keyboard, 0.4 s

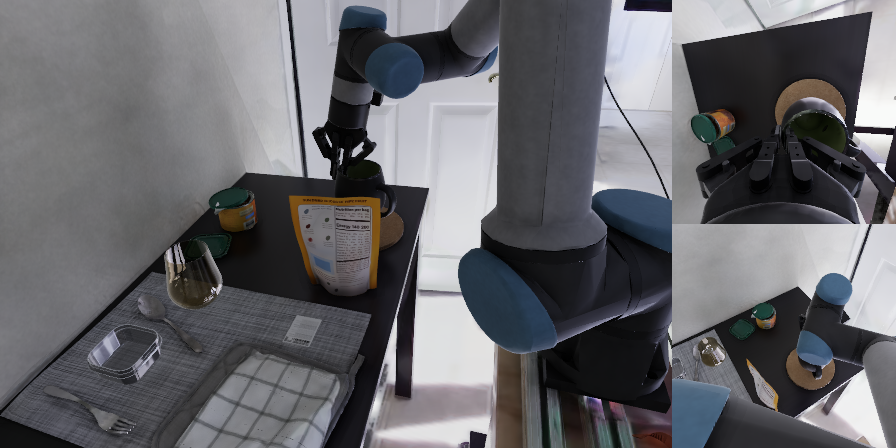R -17 402 831, -19 98 6, 93 20 -32, 7. Camera 536, -3 54 84, 100 6 0

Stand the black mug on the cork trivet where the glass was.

> a1 f15 x7
